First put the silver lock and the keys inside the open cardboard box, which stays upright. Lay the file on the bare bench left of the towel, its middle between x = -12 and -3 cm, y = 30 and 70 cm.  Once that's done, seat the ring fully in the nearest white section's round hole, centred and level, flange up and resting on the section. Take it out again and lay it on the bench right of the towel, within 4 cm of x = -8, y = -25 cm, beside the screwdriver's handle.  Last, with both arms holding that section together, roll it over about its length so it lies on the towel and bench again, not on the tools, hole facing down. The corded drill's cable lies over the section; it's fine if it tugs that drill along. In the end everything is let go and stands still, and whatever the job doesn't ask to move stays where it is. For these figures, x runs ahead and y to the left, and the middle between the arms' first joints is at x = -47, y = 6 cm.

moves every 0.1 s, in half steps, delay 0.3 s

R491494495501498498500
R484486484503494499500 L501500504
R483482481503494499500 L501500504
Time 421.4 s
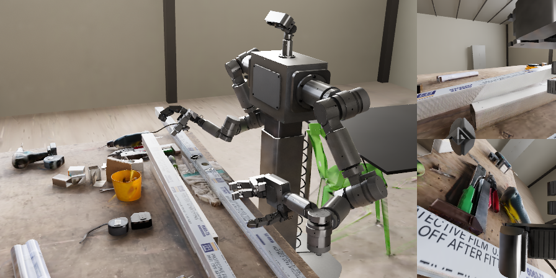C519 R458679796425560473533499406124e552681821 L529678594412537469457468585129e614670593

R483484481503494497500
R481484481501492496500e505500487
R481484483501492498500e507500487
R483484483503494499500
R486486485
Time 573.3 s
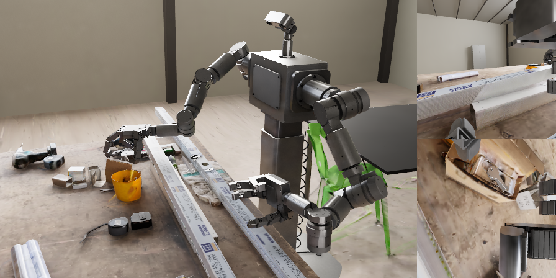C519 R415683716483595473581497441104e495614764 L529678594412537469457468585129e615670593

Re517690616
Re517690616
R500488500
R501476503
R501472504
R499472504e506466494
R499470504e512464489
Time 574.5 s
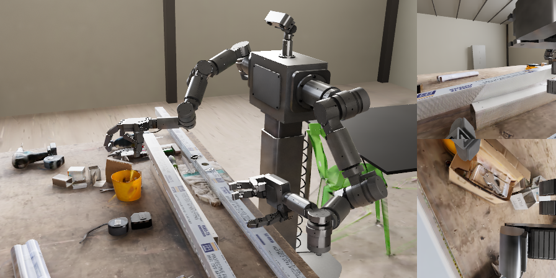C519 R416675716484595472581496442104e494604764 L529678594412537469457468585129e615670593

R494470511
R495472509
R495476509
R495474509
R495472509
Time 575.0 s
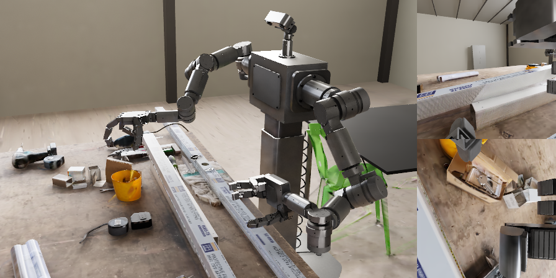C519 R415668718483595472581497442099e495596765 L529678594412537469457468585129e615670593

R495476509
R495478509500502500495
R494476511500502500495
R492474510
R492472510
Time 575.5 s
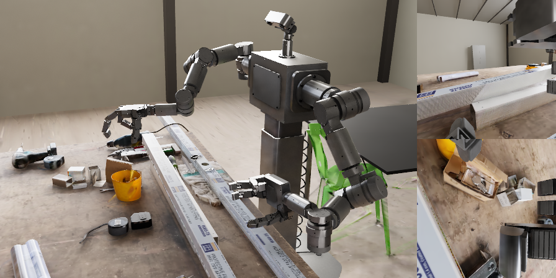C519 R413662720483595472581498442099e494590767 L529678594412537469457468585129e615670593

R494474511
R494474511
R492474510
R495476509e507476505
R498488506e509484499
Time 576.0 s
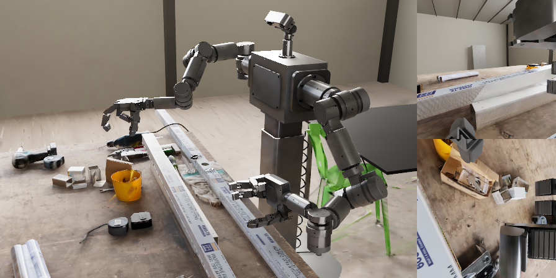C519 R412655723483595472581497441093e493584770 L529678594412537469457468585129e615670593

hold
hold
hold
hold
R503498499500498500500e502494501
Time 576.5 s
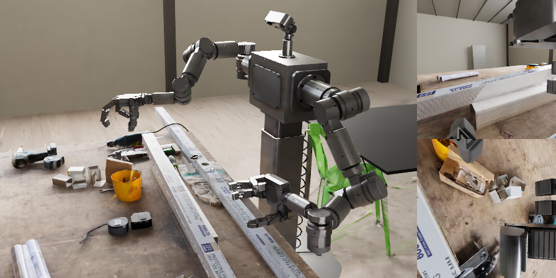C519 R411652725483595472580497441093e494580771 L529678594412537469457468585129e615670593

R513500500500492500500e511484500
R525500509499488502500e520468498
R532500528502488501500e528458499
R529500557503492499500e534452501
R522498588e537452502
R515492609503506499500e537456504
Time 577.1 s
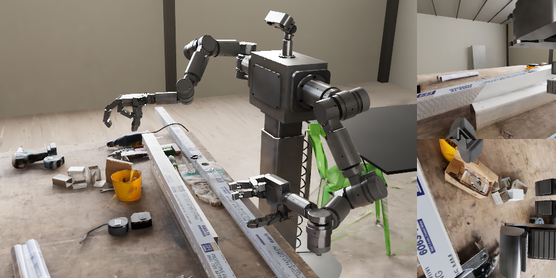C519 R415652726484594471584497446093e497576771 L529678594412537469457468585129e615670593

R510486618503512499500e535462504
R504482603500512500500e528470504
R504488567502508501500e516482502
R502494526e506494500
R500496506
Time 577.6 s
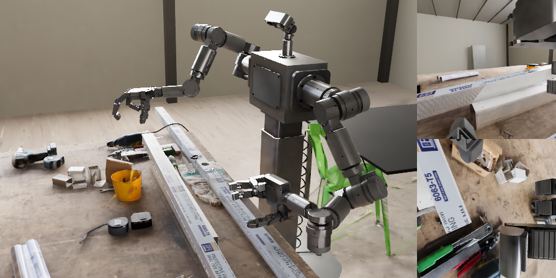C519 R419650750485595471583496444093e505565771 L529678594412537469457468585129e615670593

hold
hold
hold
R497500503e498502499
R488494511501504503500e496502501
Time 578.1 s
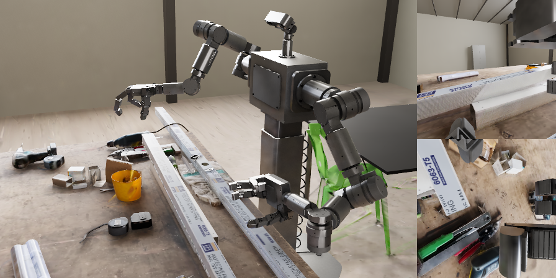C519 R420649757483595473581497441093e507563771 L529678594412537469457468585129e615670593

R478486522502510505500e493504502
R468480536502516507500e490506505
R460476547503520510500e487508506
R454472558505524510500e485510507
R452468566505528510500e482510509
R452464576505532510500e480512510
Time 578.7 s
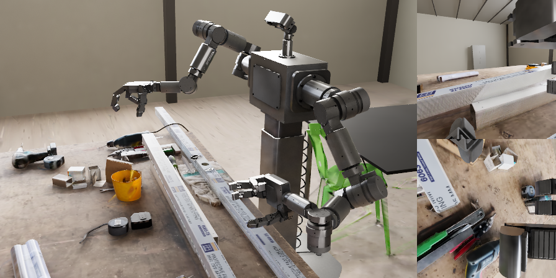C519 R414645761477594476576502435093e506564772 L529678594412537469457468585129e615670593

R456464584506536508500e479514512
R458466589504540508500e476516513
R466470592502542505500e474518514
R474476593499542502500e474518514
R480480588498542499500e473518516
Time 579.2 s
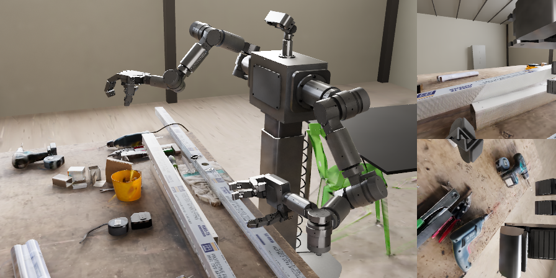C519 R402636781464593490554512417093e501567774 L529678594412537469457468585129e615670593

R487488585496542494500e473522518
R495496575493540491500e474522520
R498500561489536490500e474522520
R500508549486532487500e473524522
R501514534483526483500e473526522
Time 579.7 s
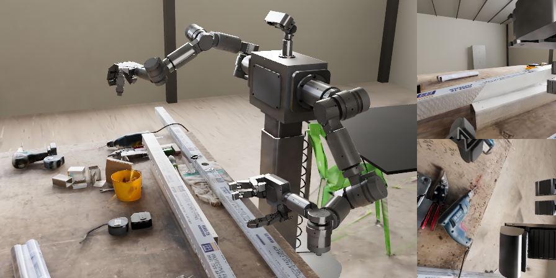C519 R397631804466594504518511402093e494572779 L529678594412537469457468585129e615670593

R502516520481520481500e475526523
R499518502480514478500e474528525
R498518489478508478500e474530525
R497518478478500478500e478528526
R497516467479492476500e481528525
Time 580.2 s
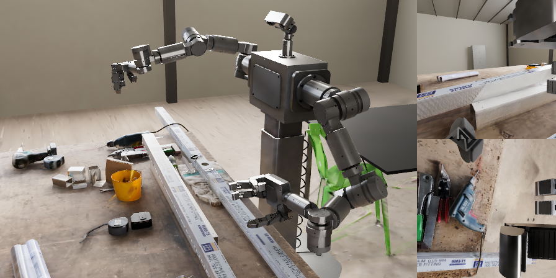C519 R397634814483599498495497400093e487579784 L529678594412537469457468585129e615670593

R497512459481484474500e480530527
R500510451483478475500e482530528
R503508444485472476500e483528526
R507508443488468475500e485526524
R513504445492464476500e486528523
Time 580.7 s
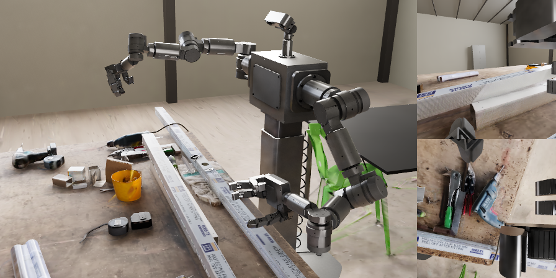C519 R396637807505598482497482402093e482586791 L529678594412537469457468585129e615670593

R516504448495460477500e486528527
R521506452499458478500e489524526
R526504456501458479500e491522525
R528506461503458480500e492520523
R529506466504460482500e493518521
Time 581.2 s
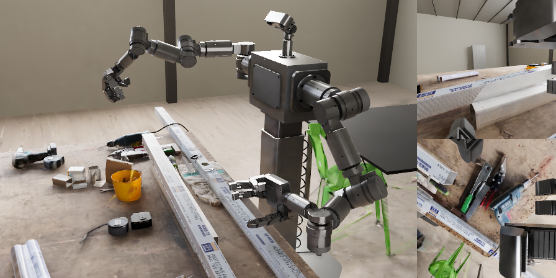C519 R400638791537591482527471408093e478593798 L529678594412537469457468585129e615670593

R530506470505462485500e495518521
R528506476507464487500e495516520
R526506481507468487500e497514516
R522506485506474489500e498512512
R519506490505478493500e498510512
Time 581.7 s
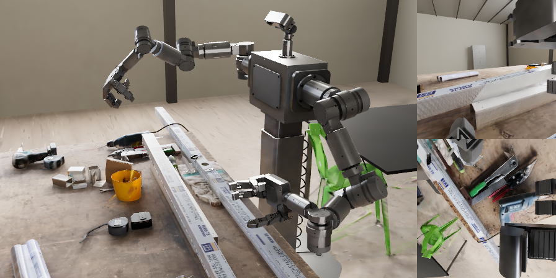C519 R407639781555584504555468423094e476598803 L529678594412537469457468585129e615670593

R513504494504484495500e499506510
R508502496503492497500e499502504
Re499500502
hold
hold
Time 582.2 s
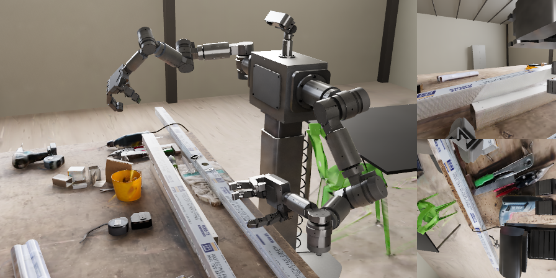C519 R412641778558579520567467434094e475601807 L529678594412537469457468585129e615671593

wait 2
R510508501497496503500 L500500500506494496491
R520514503494492504500 L502502501510490491491
R523518508494492504500 L502502501512488491506e534498501
R520514505494494504500 L503502499511488493500e539494497
R520516505494494504500 L503502499510488491500
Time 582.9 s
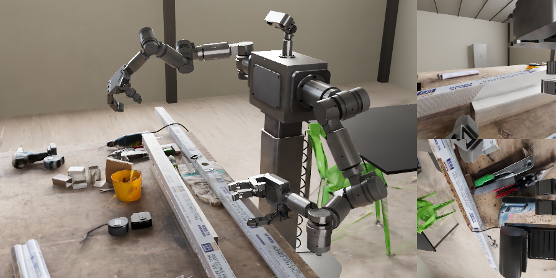C519 R414641778556580521570467436094e475603809 L529678594414540468454467583117e615671594

R522516503494492504500 L502502501510488491500
R523516506496492505500 L502502501512488491500
R520514505496494505500 L503502499511490493500e520502509
R520516505494492504495 L503502499511488493494e520502509
R522516503494492504495 L502502501512488489494
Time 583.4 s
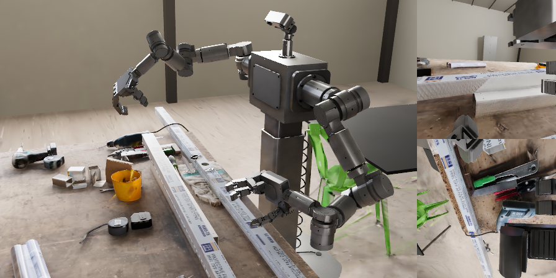C519 R420645779551584520575468443094e474609820 L530678594422550463443464573117e621672597

R524516504494492504500 L502502501512488491500
R520514505496492505500 L502500501509488493500
R520516505496492505500 L502502501510488491500
R522516503494492504500 L503502499512488491500
R524516504494492504500 L503502499512488491500
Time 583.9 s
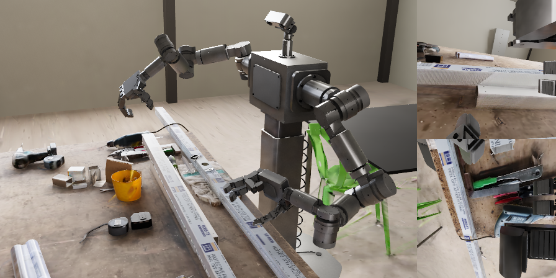C519 R425649780546587519581469450087e475614830 L530679594430560461432462563110e625673600

R520514503494494504500 L502502501509490493500
R522516503494494504500 L502502501509488493493
R522516503496492505500 L503502499512488491493
R522518503496492505500 L503502499512488491500
R522516503494492504500 L502502501510488491500
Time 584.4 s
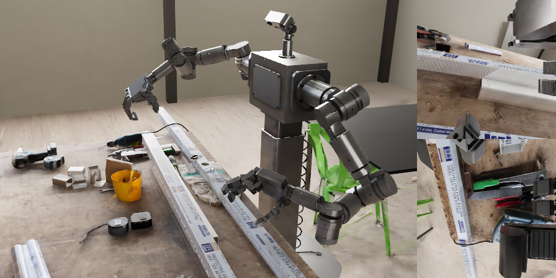C519 R431653780541590518585470457087e478617838 L531679594440569460423462551110e628674605

R522516503494492504496 L502502501510488491500
R522516503494494504500 L503502499509488493500
R522516503496494505500 L503502499511490493500
R523518502496492505500 L503504499512490491500
R516512502497494503500 L502502501506492494500
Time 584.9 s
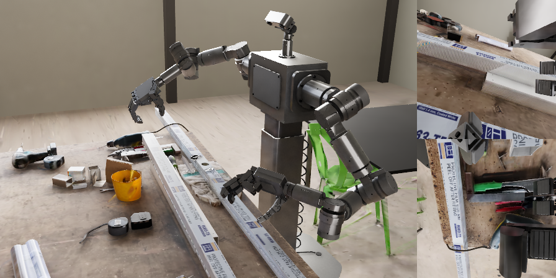C519 R437657781535592516589472465084e481619846 L531680594450578462415464538102e630675609

R516510503497496503500 L502502501506492496493
R518514502494494504500 L502502501509490493493
R521516501494494504500 L503504499509490493500
R523516502496494505500 L503504499509490493500
R516512502499494504500 L502502501506492494500
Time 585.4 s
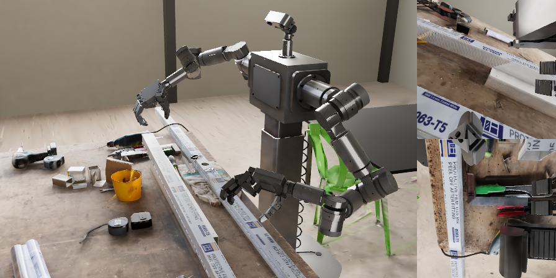C519 R442660781531594514592474470083e484621852 L532680594457583465410467529101e631676613

R516512502497494503500 L503502499506492494500
R521516501494494504500 L504504499509490493500
R523518502496494505500 L504504499509488493500
R523516502496494505500 L504504499509488493500
R516512502497496503500e510488519 L502504501506492494500
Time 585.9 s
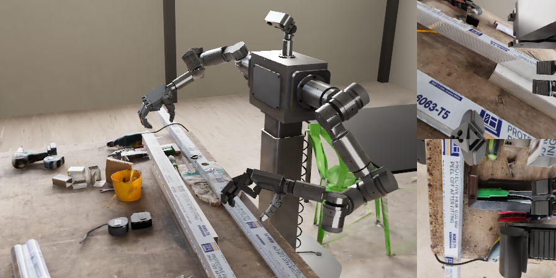C519 R447665781526596511595477477083e488621858 L533681594467589469406472518093e633677616

R516514502497496503496e511486517 L504504501508492494494
R519512500496494505500 L504506499509490493494
R521516501496492505500 L504506499509490493500
R523518500497494503500 L504504499509490493500
R518514502497496503500 L504504499506492494500
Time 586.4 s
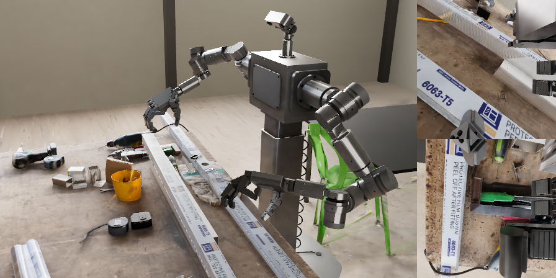C519 R453669781522597509596480483079e491621863 L534682594476593474403477507090e634677619

R517512500497494503500 L504504499506492494500e515496501
R521514501496494505500 L504504499509490493500e516494502
R523516500494494504500e512490513 L504506499510490491500
R523518502497494503500e511488512 L504506499509490493500
R515510501499496504500 L504504499506492494500
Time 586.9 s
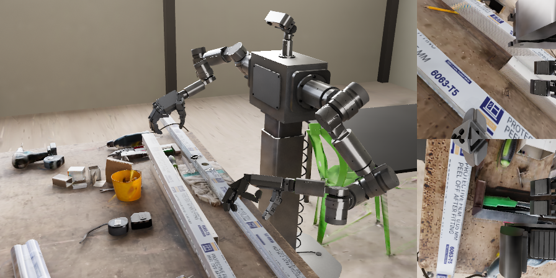C519 R458672781518598506598483489078e495622867 L535683594484597480402483497086e636677622

R515512499497496503500 L504504501508492494493
R520516498494494504500 L504506499509490493493
R523518500496494505500 L504506499509488493500e515494499
R523516500496494505500e508496507 L504504499509490493500e518494498
R519514500497494503500e504490506 L504504499506492494500
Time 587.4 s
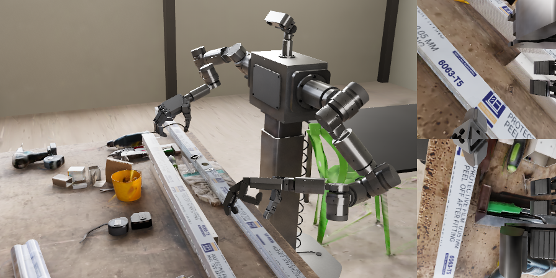C519 R463676781515599503599485494078e498621870 L536685594492599487401491488081e638676623

R513510500499494504496 L503504499506492494500
R517512500497496503500 L504504499507492492500
R519514500497496503500 L504504499506492494500
R517512500497496503500 L504504499506492496500
R515510501497496503500 L503504499506494496500e515492493
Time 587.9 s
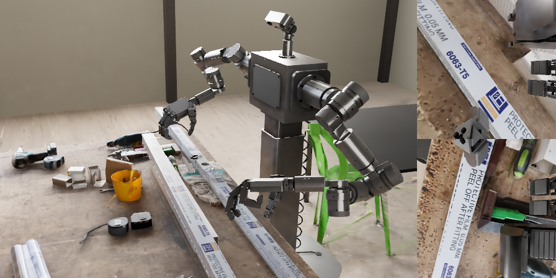C519 R469680780511599501599489500074e501622872 L537686595500600495402499479078e640675623

R513510500e498492499 L503504499506494496500e517492487
R511508500499496502500e491490495 L503502499504496495500
R505502498 L502502501503496497494
R506504500497498503500 L502502501503496497494
R509506499 L502502501503496497500
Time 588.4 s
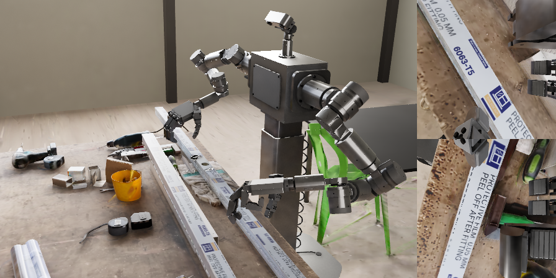C519 R473684781510599499599490503073e503623873 L538686594504600500404504472078e643674622

R508508501499498502500 L503502499503496497500
R508506501 L503502499e512494491
R506504500499496502500e491492495 L500502500501496498500e512492489
R506504500e489488494 L500502500503496497500
R503502499 L503502499
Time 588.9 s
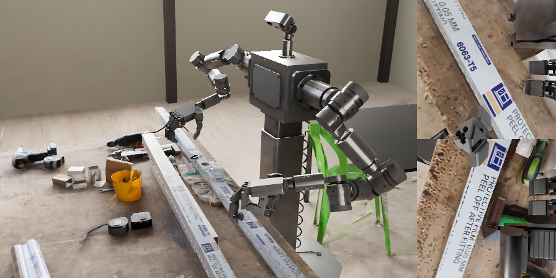C519 R475685781507600497600493505073e503623873 L538687594507600504405508469071e643674622

R504504499
R504502499497498501500 L500502500501498498500
R503502499
R502504501e489496494 L500500500503498499500
R504504499e486494491 L502500501e510492489
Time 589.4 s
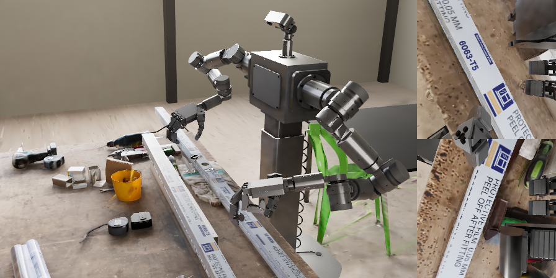C519 R476686780506600496600494507073e502623872 L539688594509599506406510467071e645673621

L502502501501498498500e513492488
R503502499 L502502501503496497500
R504502499497498501500
R504502499
R504504499 L502502501503498497500
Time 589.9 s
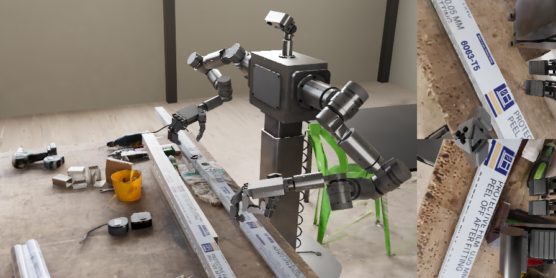C519 R478687780506600496600494508073e501623872 L539688594510599507407512466071e646672620

R504504501e488496492
Re486492491
hold
Le509494493
Le509494493
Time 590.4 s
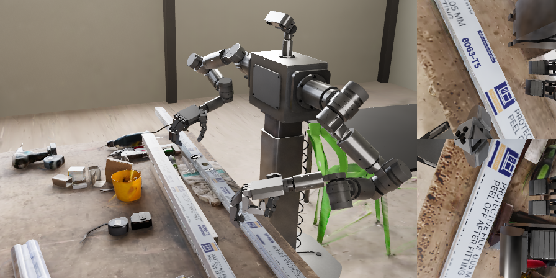C519 R479688781506600495599494509073e500623871 L539688595511599509407513465071e646672619

hold
hold
hold
R504510501 L498510499
R506520502 L496520499
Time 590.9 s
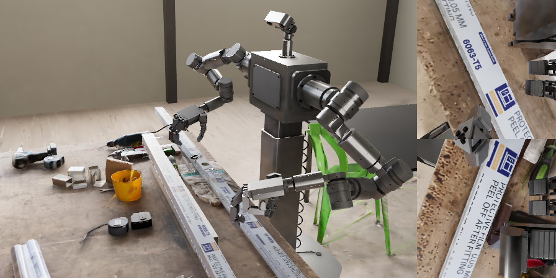C519 R479688781506600495599494509073e500623871 L539688594511599509407514465071e647671618

R506520500 L494522498
R504518501 L496518499
R504516501500502500500 L496516499
R504514501e490512486 L496514499
R504514499e488508485 L498514499500502500500
R500512500 L498512499
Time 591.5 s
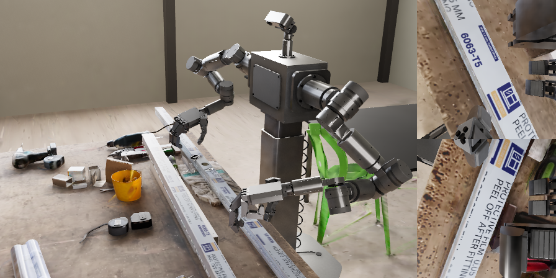C519 R479692781505600495600495508073e500625870 L538692594512599509407514465071e647672620

R500510500 L499510502
R502510501 L500510500
R503510499 L498510499
R502508501 L498508499
R502506501 L500506500
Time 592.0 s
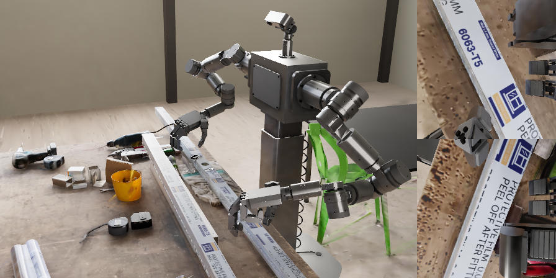C519 R480695781505600495600495508073e498627868 L538696594512599509407514466071e646672621

R500506500e491504488 L500506500
R500506500e489502488 L500506500
R498504499 L500506500
R500504500 L500506500
R500504500 L501506498
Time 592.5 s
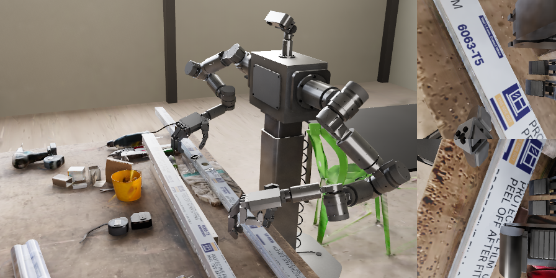C519 R481697781506600495600494508073e498628867 L538698594512599509407514466071e646672622

R500504500 L501504498
R501506498 L500504500
R501506498 L500506500
R500504500 L500506500
R500504500 L500504500
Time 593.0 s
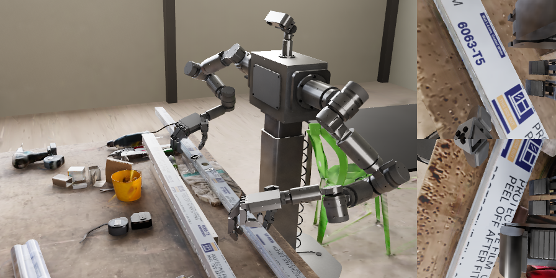C519 R480698781505600495600495508073e497628866 L538699594512599509407514466071e645673622

R500506500 L500504500
R502506501 L500504500
R502506501e493504491 L500506500
R502506501e491502490 L500504500
R502504501500502500482 L501500498500500500483
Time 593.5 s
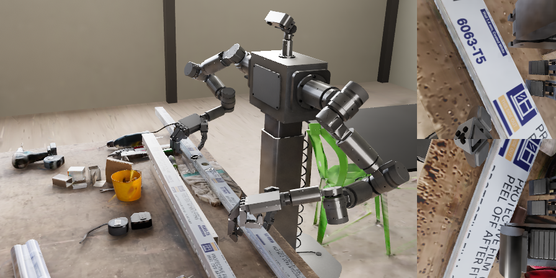C519 R479698781504600494600496508072e497629865 L538700594512599509407514466071e645673623

R502504501500502500482 L501500498500500500483
R504504501501500498506 L502502501500500500508
hold
hold
hold
